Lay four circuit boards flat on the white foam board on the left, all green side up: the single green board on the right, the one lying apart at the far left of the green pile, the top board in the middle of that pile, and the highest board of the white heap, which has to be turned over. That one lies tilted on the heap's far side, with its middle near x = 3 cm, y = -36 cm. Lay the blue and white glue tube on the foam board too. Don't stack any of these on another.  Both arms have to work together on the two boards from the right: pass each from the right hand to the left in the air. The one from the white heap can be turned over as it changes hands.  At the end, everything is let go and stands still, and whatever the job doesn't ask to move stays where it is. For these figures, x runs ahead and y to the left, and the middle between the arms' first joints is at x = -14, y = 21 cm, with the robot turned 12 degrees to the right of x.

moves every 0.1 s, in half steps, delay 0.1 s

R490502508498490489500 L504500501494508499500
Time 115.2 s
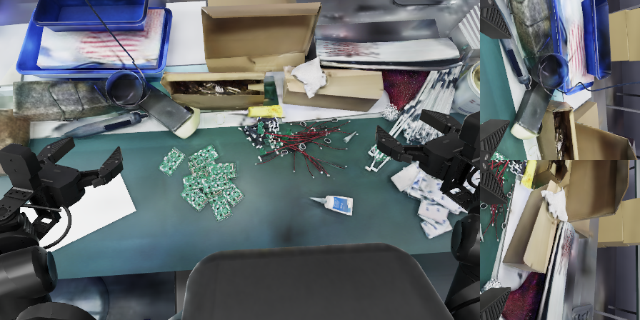C575 R588655315472558577594500534108e593642190 L421660301518559579598498479108e426642176

R482504516499482479500 L506502499488514497500
R466512529497464462492 L510500502478528499490
R454516539494452447492 L518502502468538497490
R458518537490444438485 L526502502462544503482
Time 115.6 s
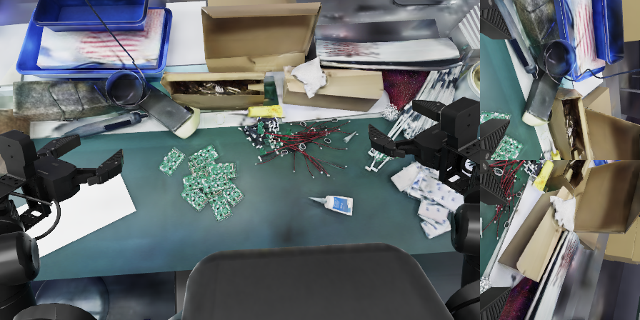C575 R583657319471565570585483550105e606636196 L424661301532568566593492464104e414638184

R466520533486442437489 L539510499459546509486
R489524520480444438484 L546516496463538518481
R506524512477446439488 L549522493468530523487
R534526494472448444481 L540516495479520518488
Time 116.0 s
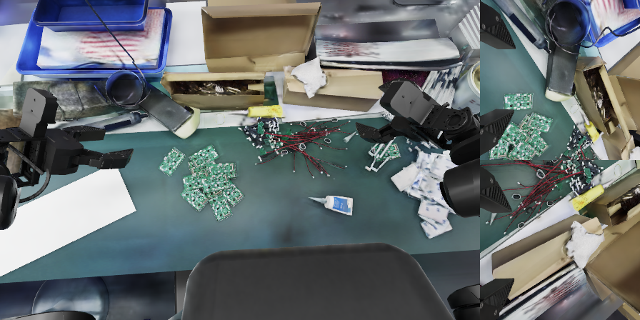C575 R578662323479584550544463582088e631615220 L433663299540585533580485442084e391624205

R555530478467450449486 L518508500489508514493
R586538459463452458482 L512508501491504514492
R603542444461454466488 L513510499490504516495
R613546438464464477492 L517514498488504516492
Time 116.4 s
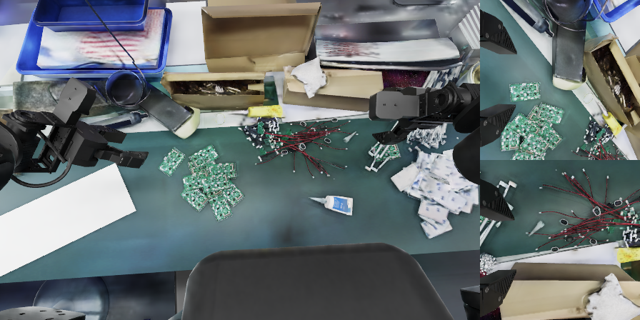C575 R589669316495598521498479598068e640590234 L439666298533592521577487437073e384611220

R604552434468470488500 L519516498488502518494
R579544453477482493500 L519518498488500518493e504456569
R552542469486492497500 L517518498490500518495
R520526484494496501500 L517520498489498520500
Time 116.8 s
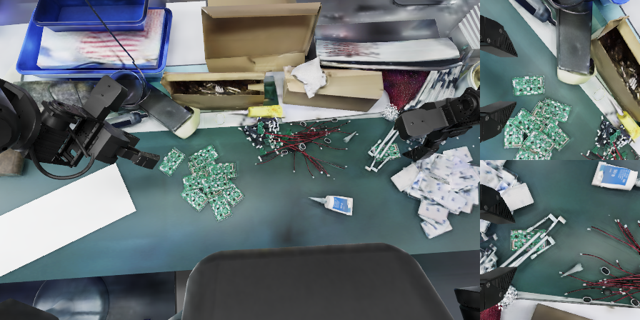C575 R606678306500600502478498598063e642574233 L444669297522597513577490437065e384603233

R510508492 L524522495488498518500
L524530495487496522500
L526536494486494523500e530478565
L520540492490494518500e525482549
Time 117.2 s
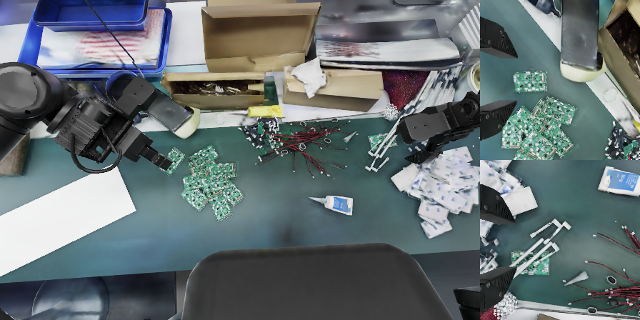C575 R608680305500600500478500597063e642574233 L450674295508600504580496440063e389601245

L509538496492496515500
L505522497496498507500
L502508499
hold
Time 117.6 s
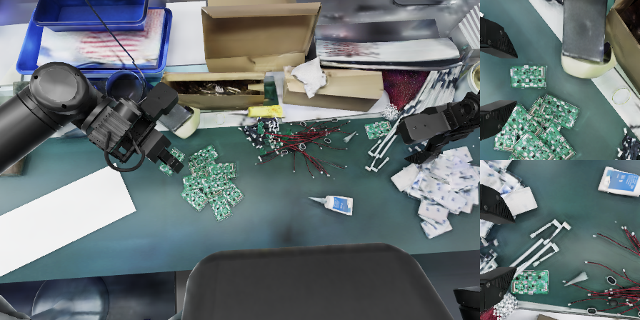C575 R608680304500600500478500597063e642575233 L452680294500600500582500442063e393600252

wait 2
R491502512
R482502525
R455502553501504502500
R437500578503506503500
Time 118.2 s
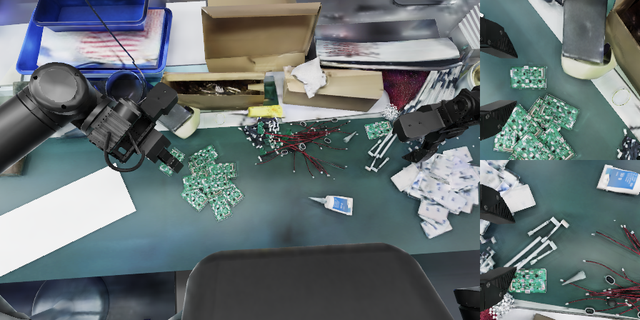C575 R606681307502600498477503597063e640585233 L452680295500600500582500442063e393600251

R431502576506506508500
R451500560505504503500
R478500532
R489498514
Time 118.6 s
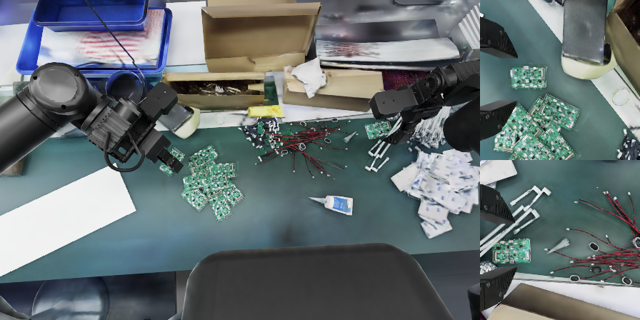C575 R596682318501600500480501598063e633607238 L452680295500600500582500442063e393600251

R494498507
R495498505
R495498503e501494504
R495498503e501494504
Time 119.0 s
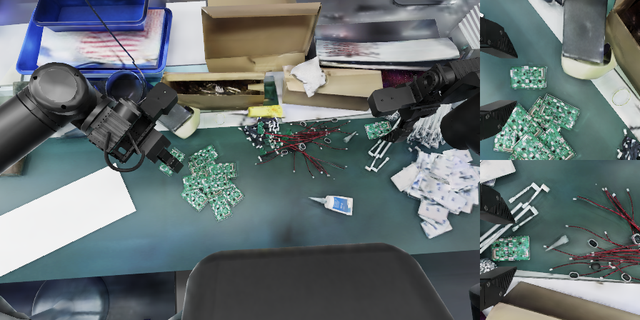C575 R596682319501600500480500598062e632608239 L452680295500600500582500442063e393600251

R497498503
hold
hold
hold
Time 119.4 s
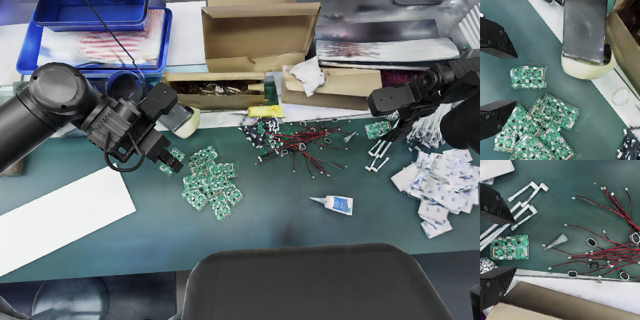C575 R595682319500600500480500598062e632608239 L452680295500600500582500442063e393600251

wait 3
R506506501500500500489 L500514502
R510510502500500500490 L498528501
R512522501498500500492 L500546500498498500500
R511530496 L500558500
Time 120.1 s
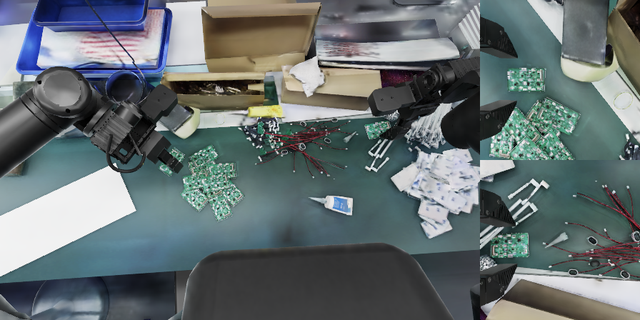C575 R596683320500600501480499598054e632608239 L451684295500600501582501443063e393601251

R505534495 L502552499e505510503
R503534497e499502504 L505538497498498500500e503500505
R501532496e499500504 L499522498
R504522499 L501516496
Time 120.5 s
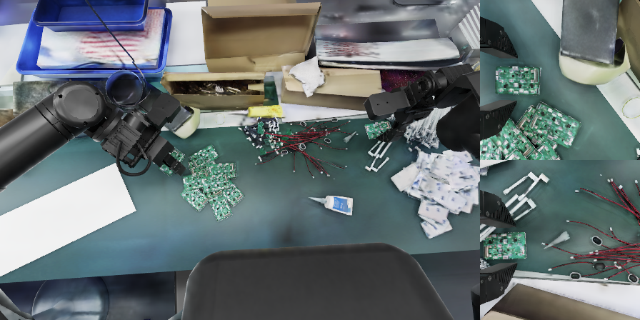C575 R596689320500600500479500598052e631609240 L451693296500600501583501444063e394604251

R504514501 L501510496498500500493
R502512500 L502504499499500498493
R502506499 L504500501498500500468e498486508
R502504499 L504500501500500500471e500484508
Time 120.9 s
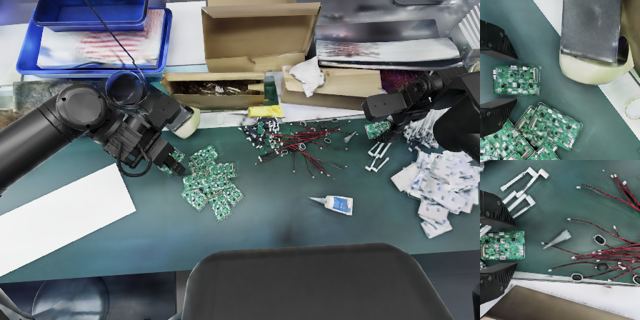C575 R596691321500600500480500598052e631610241 L451695295500600500583500444055e394604251

R502502499 L500500502500500500480
R502502499 L499500498498500500488
R503502497 L499500498500500500488
R503504497 L500500498500500500488
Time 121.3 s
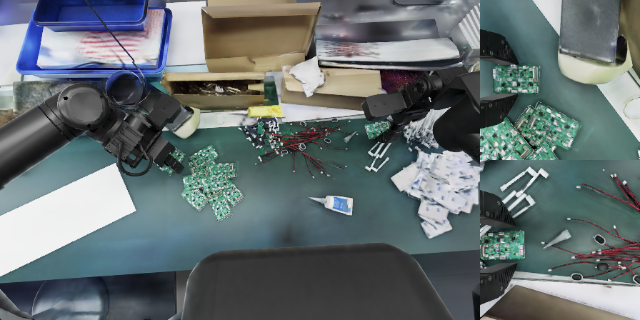C575 R596691321500600500480500598052e631610241 L451695295500600500583500444043e394603252

R502502499
R502502499
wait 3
R502508499
R502514500
R500516500
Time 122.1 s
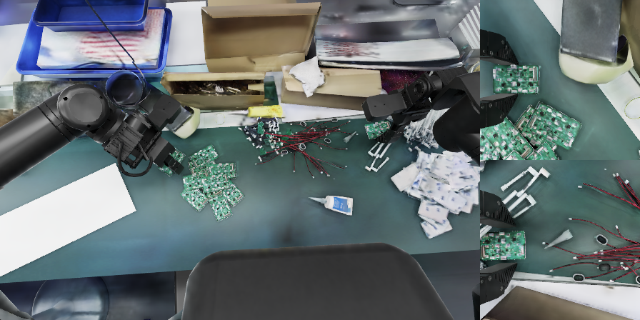C575 R597692321500600500480500598052e631610241 L451695295500600500583500444043e394603252

R500512500
R500506500
hold
R498500501502500500478
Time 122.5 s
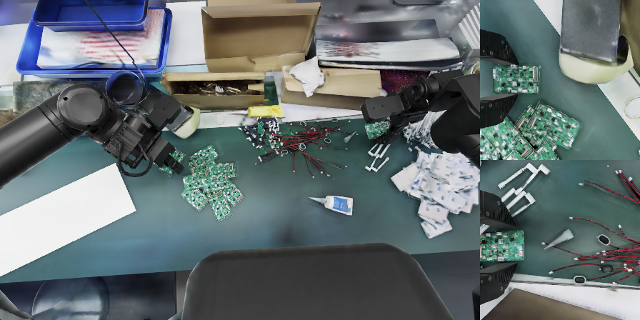C575 R597694320500600500480501598052e630611241 L451695295500600500583500444043e394603252

R498500501502500500478
R498500500500500500483
R500502498500500500488
R500500498500500500488
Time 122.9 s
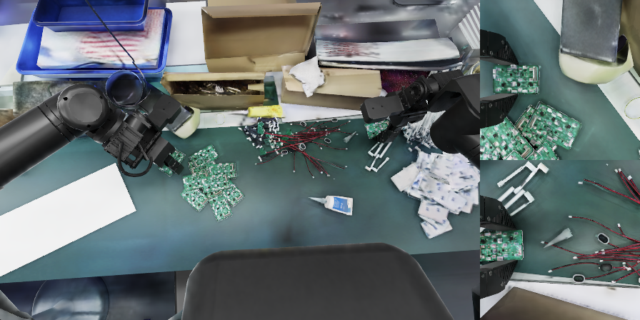C575 R597694321500600501480500598043e630611240 L451695295500600500583500444043e394603252

R499500498500500500488
hold
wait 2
R499480496 L498490500
R498460491500502502490 L498478500
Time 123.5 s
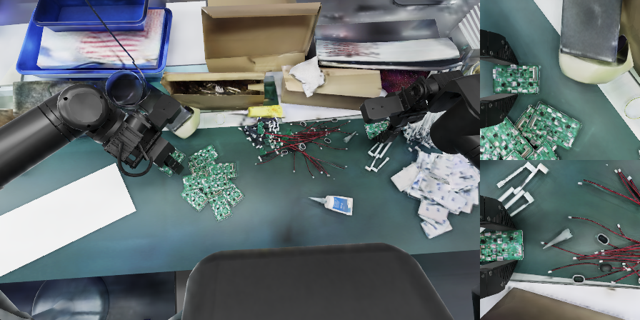C575 R596694320500600500480500598043e631609240 L452695295500600500583500444043e393602251

R503420486506510512490 L485458494504500501490
R508394475510516519490 L475444486506498499490
R518408477510520517490 L455438473511496496490
R513436478507520516490 L443438464514496495490
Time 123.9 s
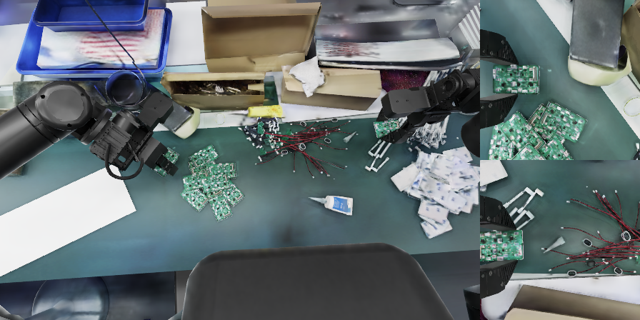C575 R596678316489599504489495599043e638595235 L448686292501600502584501445043e389598246

R509450478503522515490 L431450453513498497490
R509450479499524514490 L428462448513500497490
R506442473493544523490e491392475 L425470445511502498490
R490430479492558535490 L425476445510504500490
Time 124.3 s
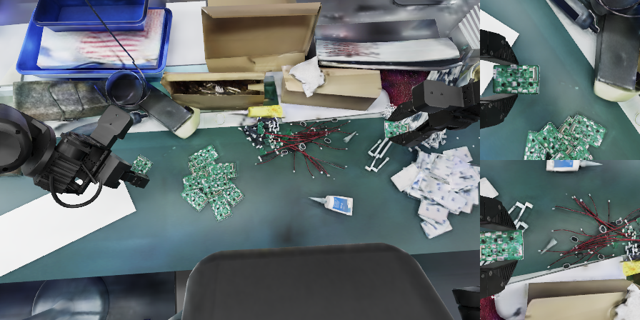C575 R595668311475596507510495599043e640563234 L433677283503599512584503446043e379588225

R472432487487566536490 L428484446508506500490
R461440491481570537490 L432488447504508501490
R443454491475568535490 L436494448502510500490
R439462496472566532490 L438498448502510500490
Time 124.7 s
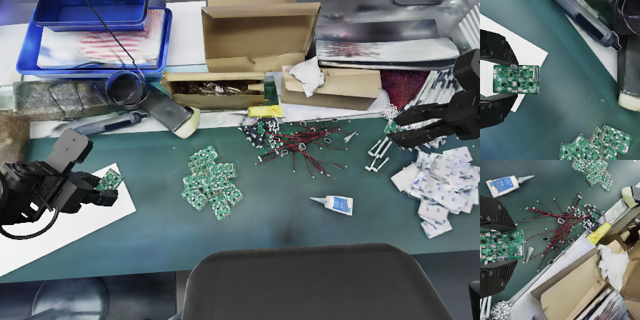C575 R588657306454588513556518581043e640554228 L418673274504598517581507442043e376576203

R428470502470560530490 L435502444500512502490
R429474506471558528490 L433504443497514503490
R422480506469556528490 L426512439493518504490
R421490504465556525490 L420516436491522504490e524436467
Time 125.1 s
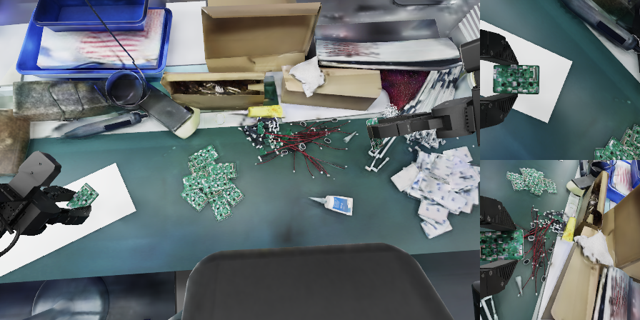C575 R573651306442580518578548540043e641558228 L404673265504598518574509434043e380566188

R407494503463560526490 L415526435488524506490e519442488
R395498502459564525490 L413532434486526507490
R386506496453564524490 L420544440484528507490
R376508494451562524490 L423552445482528508490
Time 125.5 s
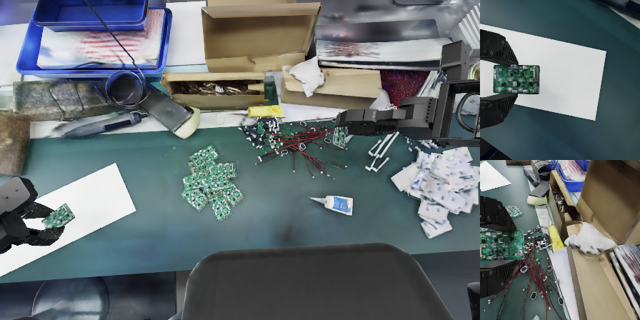C575 R554651307439575524574565485043e641569231 L387679254503599511559507419043e383557185

R380508494456554521490 L448556461485522505490
R384504493461548519490 L467556474489516504490
R390502497463544516490 L481546483493508503490
R390502497464540514490e400676548 L490534489
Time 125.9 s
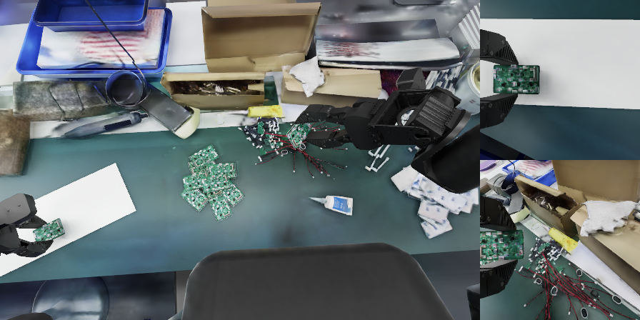C575 R534655307441577525550559436043e636598237 L378689248500600502546502411043e380560191

R388504496460538511490e374654565 L493520494498502501490
R382508493456538512490 L497514495
R381512493451534507490 L499508498500500500520
R381518491446532502490 L499504498500500500520
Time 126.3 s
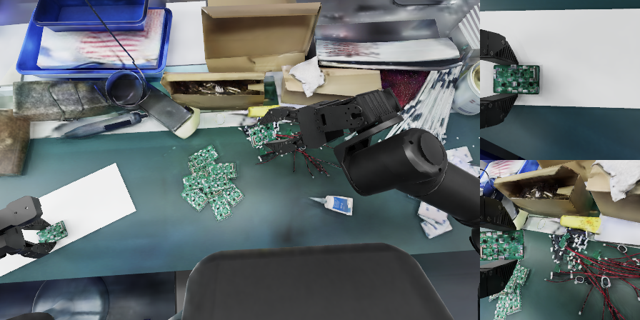C575 R513660305443581516523534409043e612626250 L377693247500600501545501411045e379563193

R407512495459522499490 L497502497500500500517
R435506495474512498490 L499500498500500500507
R472502504488506499490e472484532
R489496504e498486518
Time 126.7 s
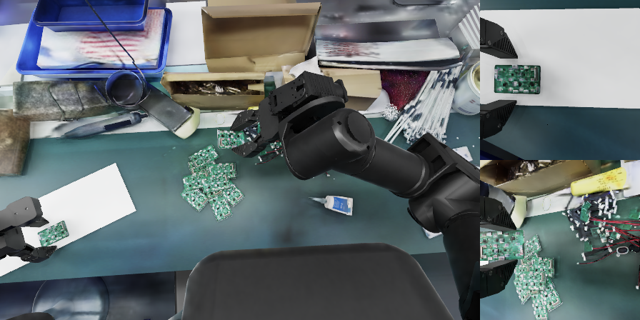C575 R497663302445583501509507401043e592629263 L377694247500600501545501411062e379563193

R504494509
R501496504
R501496504
R501494504
R499496504
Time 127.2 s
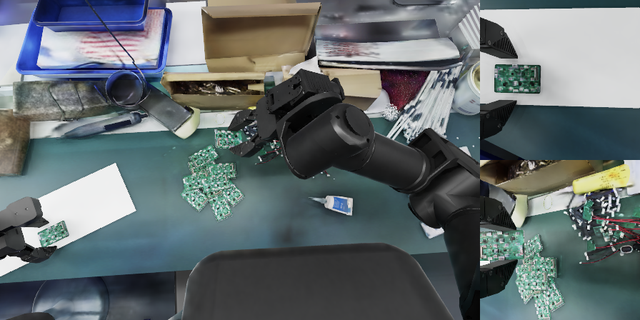C575 R496663303445583501509507401043e592628265 L377694247500600501545501411062e379563193

hold
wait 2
L501484502
L505468503
L527440517501504496500
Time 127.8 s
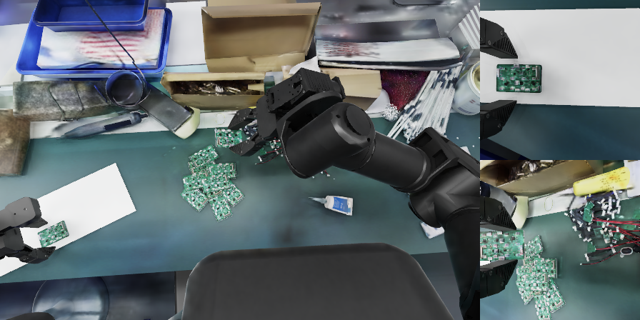C575 R496663303445583501509507401043e592628265 L377692246500600501545501411062e380562192

L551420528503506495500
L573416546506508493500
L590422552506510491500
L600430556507512489500
